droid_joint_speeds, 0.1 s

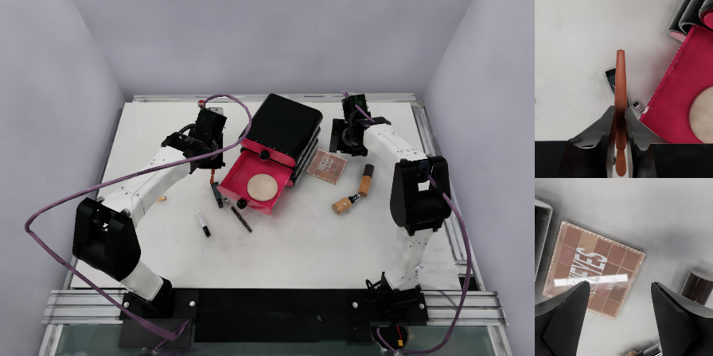R joints 11 114 86 -32 7 16, 461 -226 84, 53 -1 -85, -10 -99 -5, 56. L joints -26 92 76 -40 -16 -20, 366 171 168, 61 2 -79, 0 -100 -3, 10. Camera -163 1 959, 51 2 -86, 1 -100 -2

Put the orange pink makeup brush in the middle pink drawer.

[0.00, 0.00, 0.00, 0.00, 0.00, 0.00, 0.37, -0.24, 0.32, 0.21, 0.08, 0.08, 0.06, 1.00]
